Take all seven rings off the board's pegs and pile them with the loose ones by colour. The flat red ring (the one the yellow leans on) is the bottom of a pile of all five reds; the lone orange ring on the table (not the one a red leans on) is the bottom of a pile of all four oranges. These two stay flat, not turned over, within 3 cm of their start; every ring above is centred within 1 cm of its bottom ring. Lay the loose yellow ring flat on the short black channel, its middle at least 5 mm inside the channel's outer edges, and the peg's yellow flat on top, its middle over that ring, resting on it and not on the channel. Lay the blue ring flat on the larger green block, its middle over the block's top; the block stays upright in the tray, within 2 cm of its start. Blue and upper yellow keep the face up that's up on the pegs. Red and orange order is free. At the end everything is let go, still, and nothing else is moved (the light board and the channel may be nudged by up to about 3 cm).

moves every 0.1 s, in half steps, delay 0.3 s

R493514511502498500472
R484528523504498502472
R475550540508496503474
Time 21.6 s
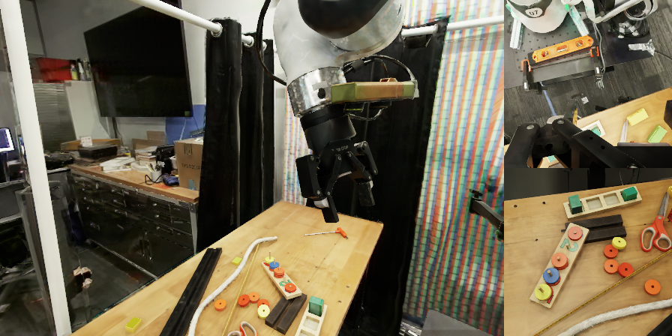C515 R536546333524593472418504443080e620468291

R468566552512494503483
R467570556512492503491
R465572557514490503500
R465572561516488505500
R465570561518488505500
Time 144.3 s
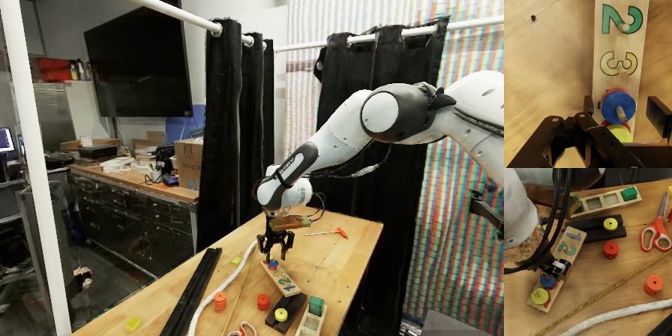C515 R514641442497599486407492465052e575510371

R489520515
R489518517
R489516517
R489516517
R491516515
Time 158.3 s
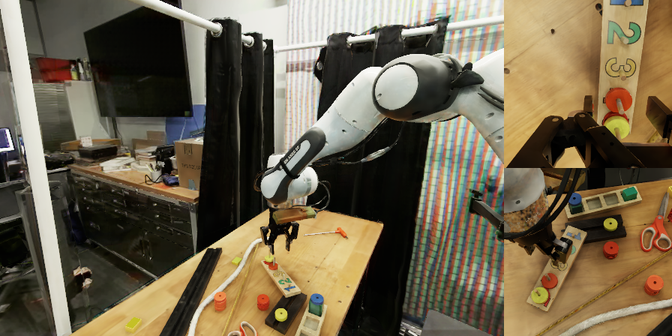C515 R517630440500600493406498465052e576499364

R477514514489498507500
R477514514491498507500
R479514512491498507500
R481514507491498507500
R484512501490498505500
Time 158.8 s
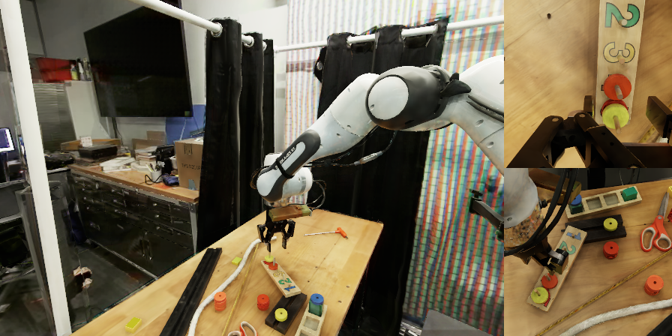C515 R515630444500600493406498465052e575503366

R486512497490498505500
R488512497492498505500
R488512495491498507500
R488512495492498505500
R490510495492498505500
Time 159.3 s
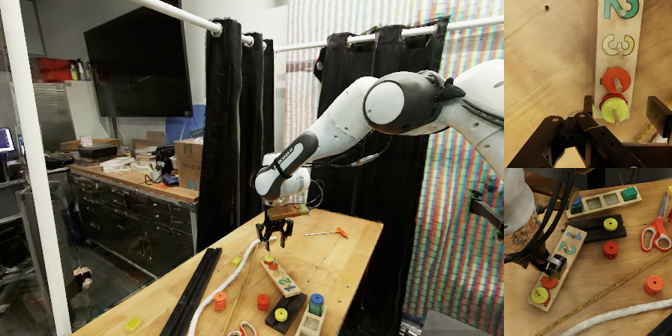C515 R514630446500600492406498465052e574505367

R494506500496498504500
R498504502
hold
hold
hold
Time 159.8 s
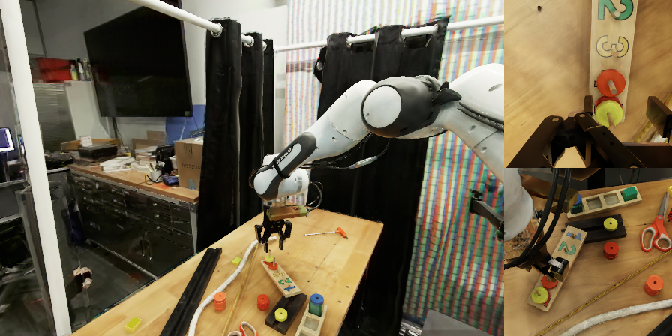C515 R513632445498599489407494464052e574507368

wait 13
R502514494
R503532492
R503548490
R498556494
R496558498
R494548504
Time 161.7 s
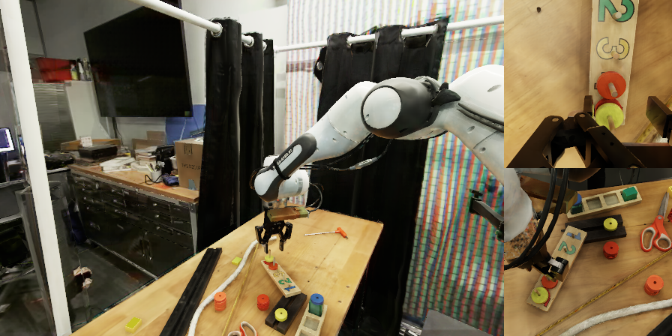C515 R513634444498599487407494464052e574508369

R494540506
R491534507
R491532507
R491532507
R491528509
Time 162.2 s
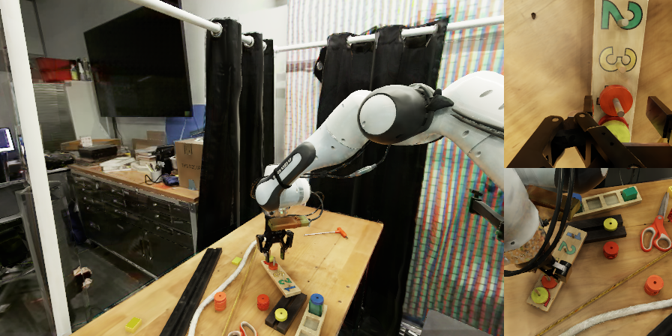C515 R514641442498599487407493465052e574510370

R493530509
R493530509
R493526511
R493522511
R493518513
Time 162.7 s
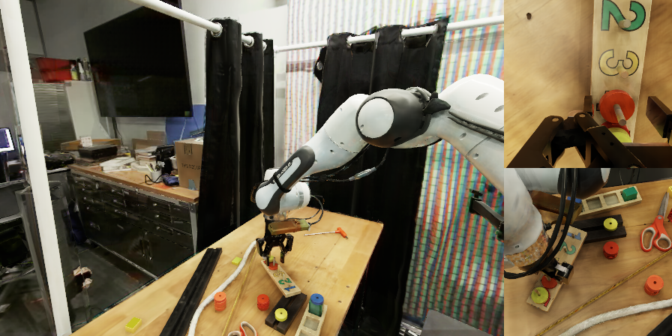C515 R513644441498599487407493465052e573512371

R493514513
R493514513
R493514513
R495512512
R495510510
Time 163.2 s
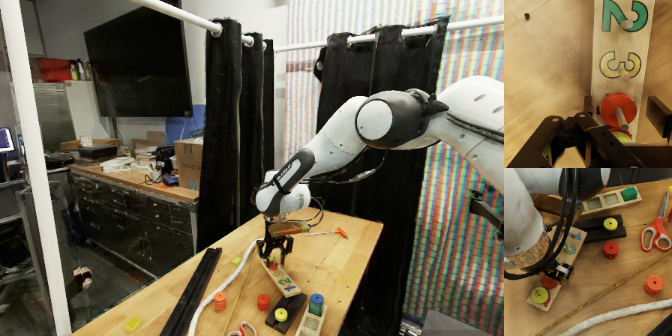C515 R513645441498599487407493465052e573513371

R497506508
R498502506
hold
hold
hold
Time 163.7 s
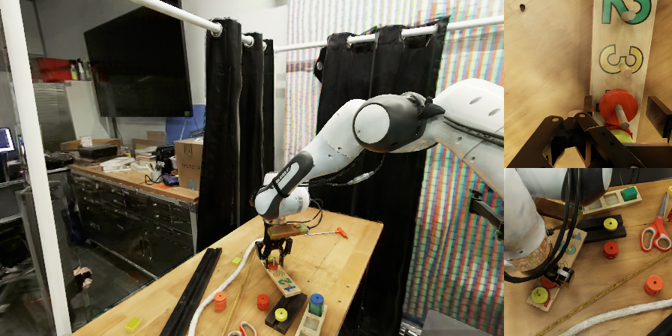C515 R512647442498599489407494464052e572514371

hold
R502498498
R502500498
R502500498
R502498498
R502498498
R502500496
R502498496
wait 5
R502498496498500500460
R502498498498500500460
R502498498498500500460
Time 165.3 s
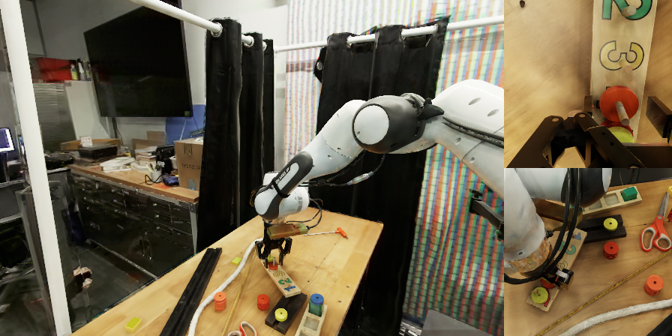C515 R512647443498599489407494464052e572514371

R500498500500500500460
R500498500500500500464
R500498500500500500464
R500498500500500500464
hold
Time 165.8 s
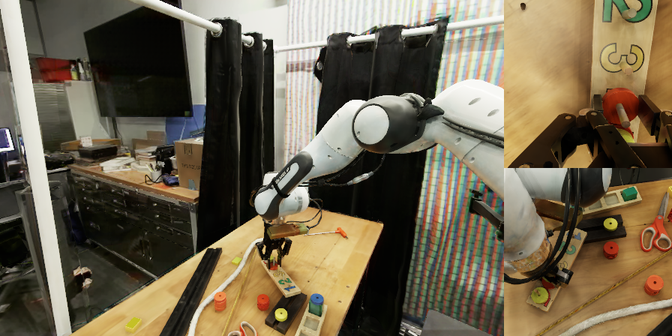C515 R512647443498599488407494464035e572514371

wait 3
R500492498
R500484498
R502478496
R502474496
R502472494
R503474492
R505474492
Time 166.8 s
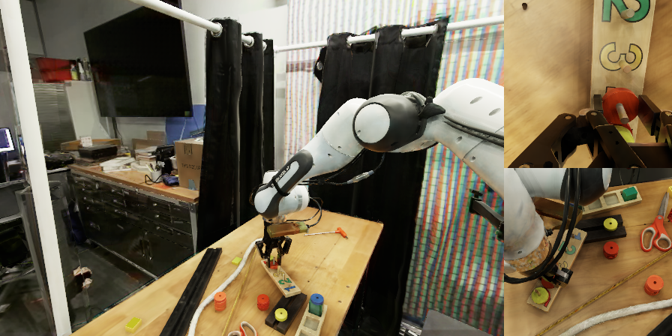C515 R512645443498599489407494464035e572513371

R505474492
R505474492
R504474494
R504474494
R504474494
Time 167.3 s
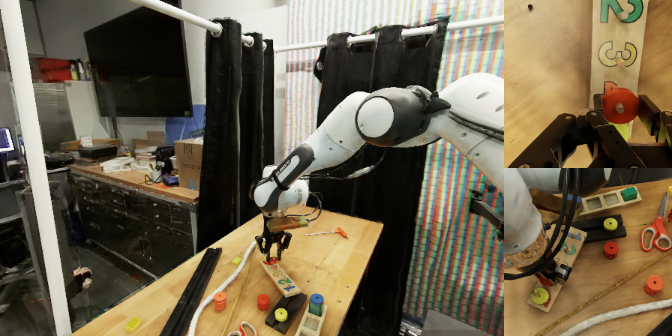C515 R512640443498599489407494464035e573510370

R504470496
R504466496
R504474494
R504484494
R505494492
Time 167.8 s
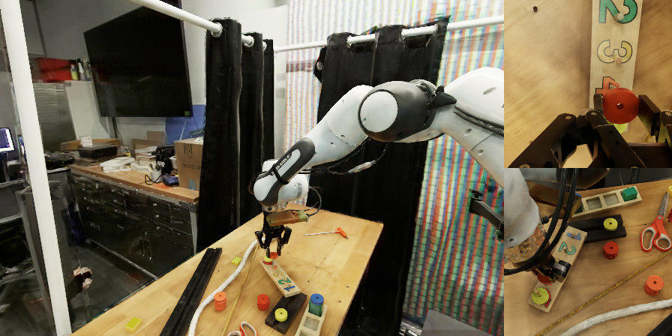C515 R512635444499599489407495464035e573508369

R505500492
R503502492
R502500494
R500498494
R498498496
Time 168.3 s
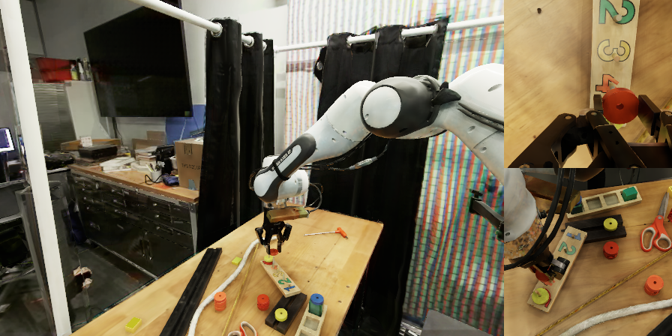C515 R513633444499599489407495464035e574506368

R496498498
R494498500
R494500500
R494502500
R496502502
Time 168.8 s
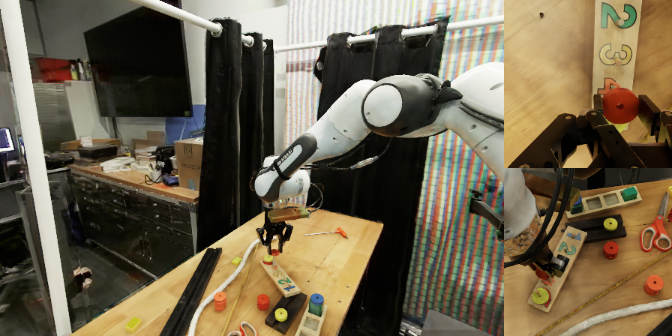C515 R514633443499599488407495464035e574506368

hold
hold
hold
hold
R495492484
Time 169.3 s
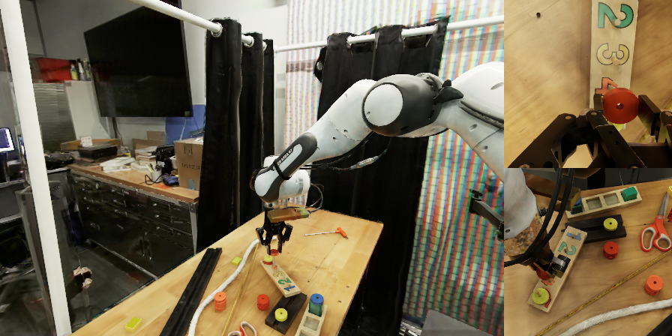C515 R513633443498599489407494465035e574505367

R491482467
R485478441504498500490
R482478420
R483480406506500496490
R484484398508502495490
R486488399508502495490
R488490399511500493490
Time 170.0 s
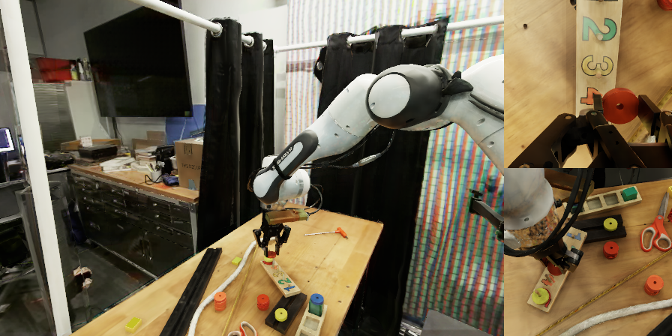C515 R509631434497599489407493463035e574501364

R492492403511500493490
R493492407513500493490
R496492419513500493490
R500506430513500493490
R500518444511500493490
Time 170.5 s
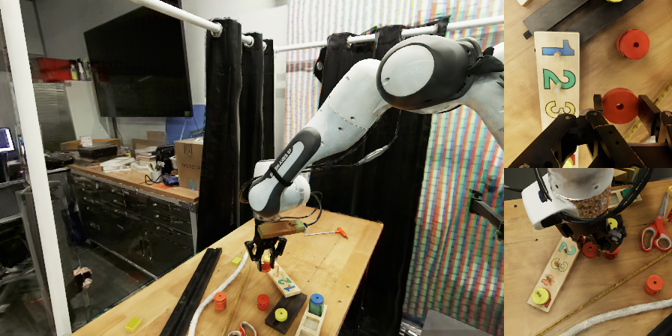C515 R504630416497600492407494464035e572494356

R503524460511498493490
R506532480509498493490
R504534496508500495490
R503534508506500494490
R501536512506500496490
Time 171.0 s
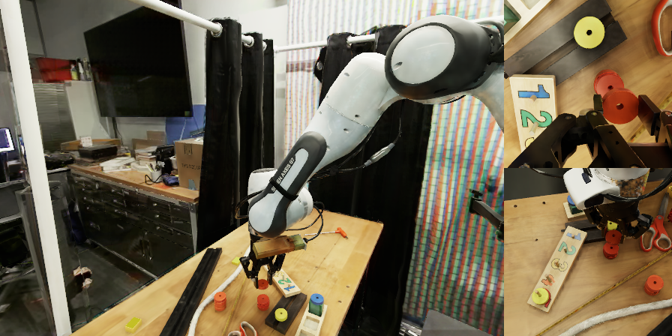C515 R502633402499600496407497463035e570490350

R499534514506498496490
R497534514506498496490
R497532514506498496490
R495528514506500494490
R495526514504500494490
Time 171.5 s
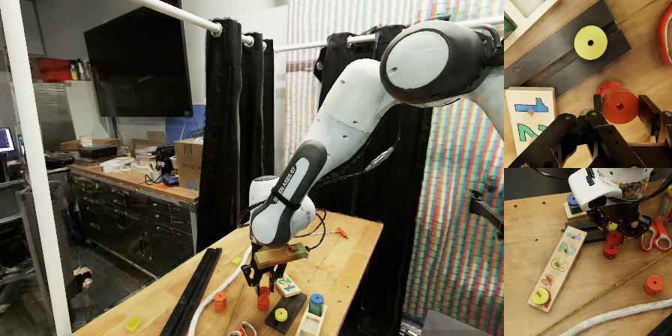C515 R503638400499600497407498463035e568491350

R493524515504498496490
R493520517504498496490
R492516519506498496490
R492512519506498496490
R492512519506498496490
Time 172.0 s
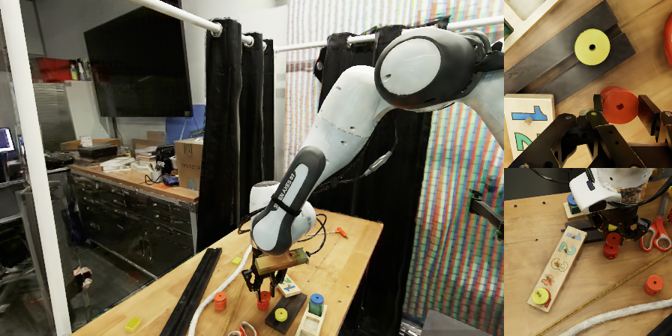C515 R503641400499600497407498464035e567493351

R493510517504498496490
R493510517504498496490
R491510515
R493508511
R496506506
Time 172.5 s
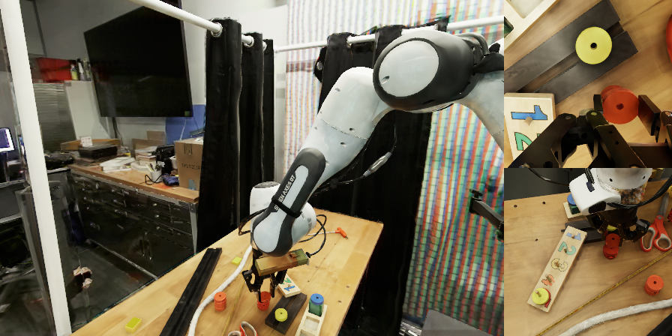C515 R503642401499600498407499463035e566494351

hold
hold
hold
R502496498
R502496498
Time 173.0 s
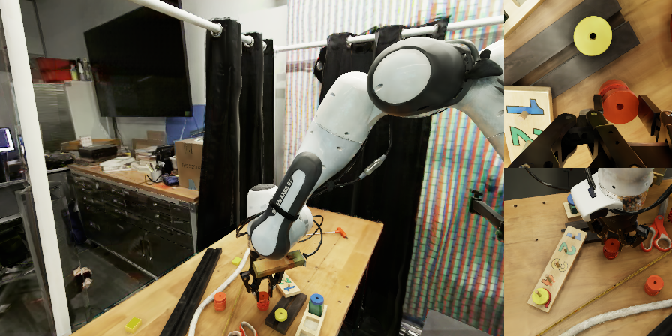C515 R502643402500600500407500463035e565495352

R502496496
R502496496
R502496496
R502496498
R502496498
R502496498
R500496498
R500496498
R500496498
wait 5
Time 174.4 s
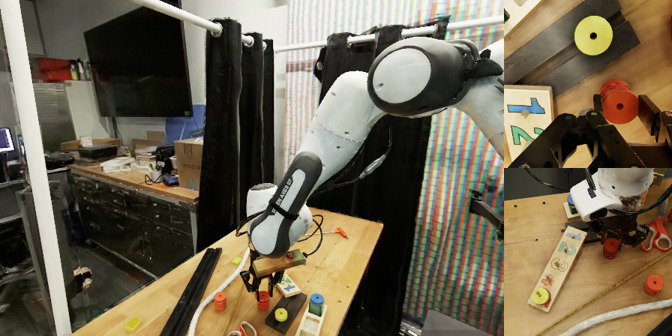C515 R502643402501600499407500463035e565495352

R502500498500500500517
R502500498500500500517
R502500498500500500517
R502500498500500500512
hold
hold
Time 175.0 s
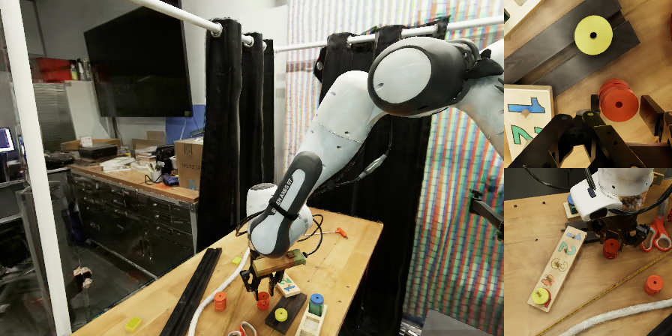C515 R502643402501600499407500463048e565495352

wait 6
R498480500
R498460500
R504434526
R510416551496500500500
R514432577494500502500
R513456593492500503500
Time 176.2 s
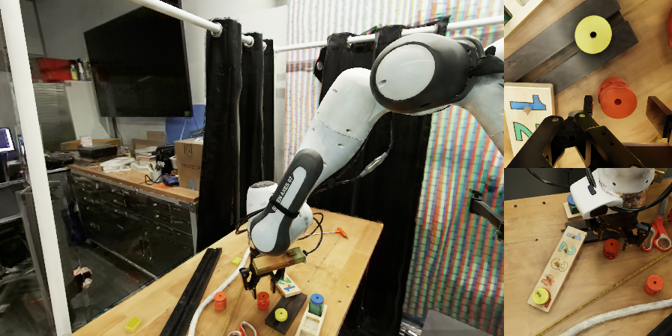C515 R502639403501600500407501463052e567493351

R508484599490500503500
R498504570490498503500
R490516571490498505500
R486522575488498505500
R487522589487498507500
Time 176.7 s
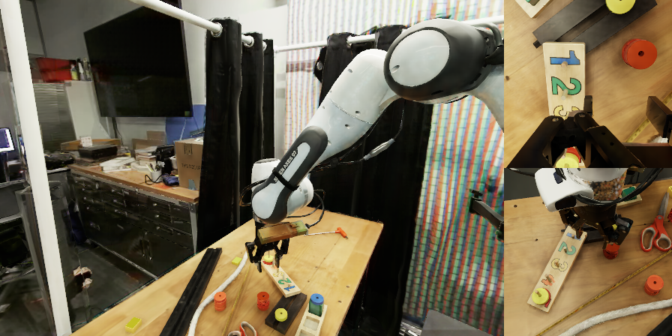C515 R507628416502600499407501464052e572490352

R486522575489498507500
R486522579489498507500
R487522583489498507500
R487522591489498507500
R484522577489498507500
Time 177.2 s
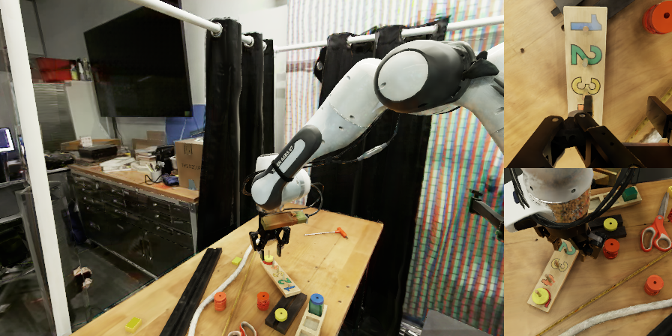C515 R510628430501600495406499465052e573496359

R484524571491498507500
R483524561491496507500
R481522557491496507500
R482522551491498507500
R482522545493498508500
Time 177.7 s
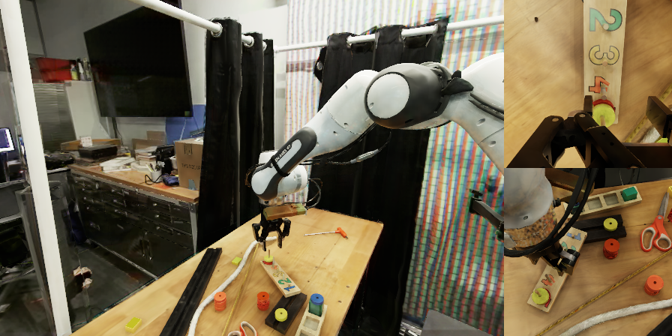C515 R511628443501600492406498465052e573503365

R483522537493498508500
R484522531493496508500
R484520529493496508500
R484520529493498508500
R486520529494498506500
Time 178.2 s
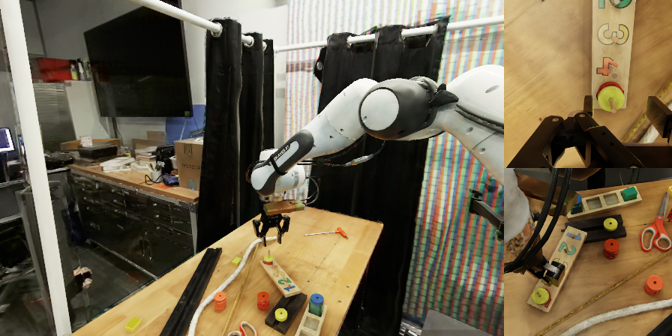C515 R511628449500600491406497466052e573507368

R486520525496498506500
R486520519495496508500
R487520515496496506500
R487520511496496506500
R487520509496498506500
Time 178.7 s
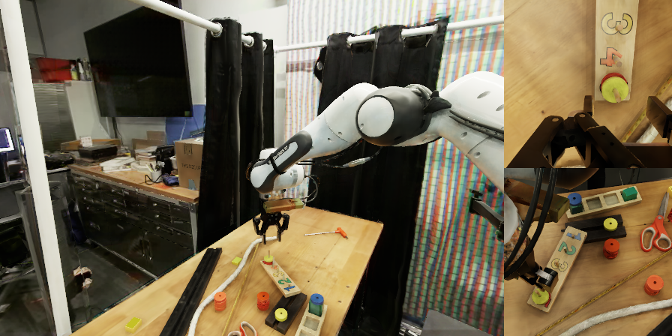C515 R511628452500600490406497466052e573510370

R487520507496498506500
R487520507496498506500
R489518507496498506500
R492512505
R496506504
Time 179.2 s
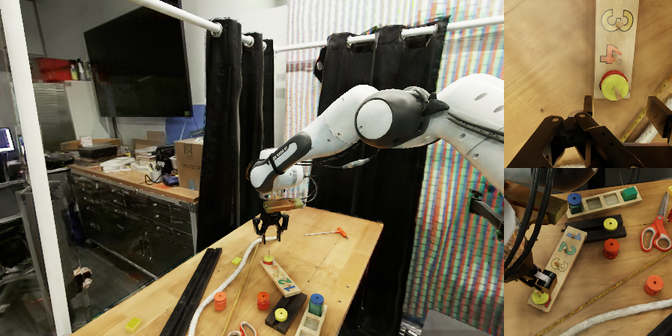C515 R511629453500599490406496465052e572512371

hold
R498496500
R500496498
R500496498
R502498496
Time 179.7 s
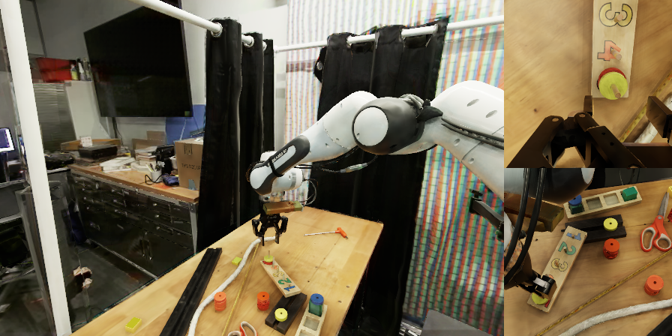C515 R510631454497599488407493465052e572515372

R502498496
R502498496
R502498496
R502498496
R502498496
R502498496
R502498496
R502498496
R502498496
R502498496
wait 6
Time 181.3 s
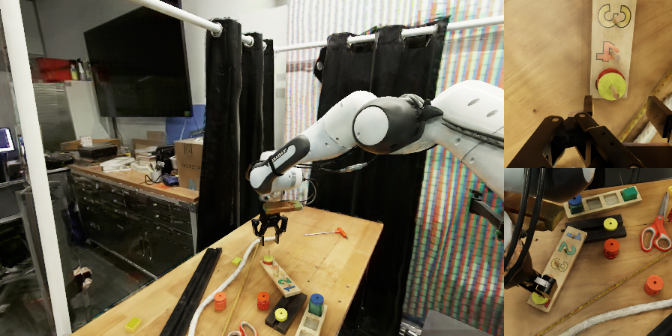C515 R510631454498599488407493465052e572514372

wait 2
R498518502
R496534500
R494550500
R492560503
R490562505
R487550507
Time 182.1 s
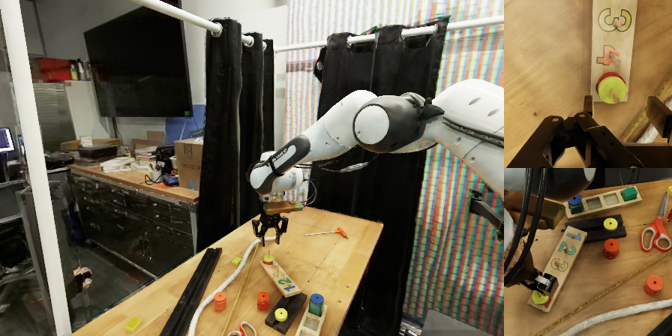C515 R510631453498599487407493465052e572514372

R487542509
R487534511
R489532513
R489532513
R489530513
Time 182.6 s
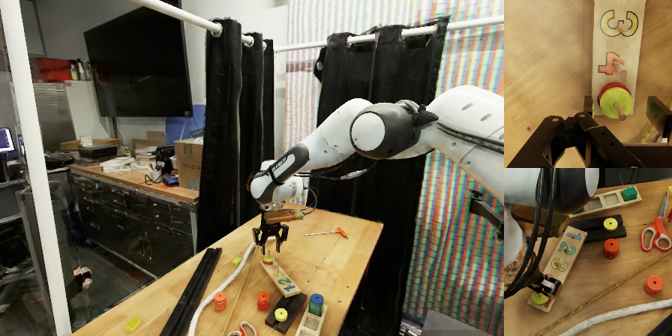C515 R510639451498599486407493465052e571517373

R489530513
R489532513
R489528515
R489524515
R489520515
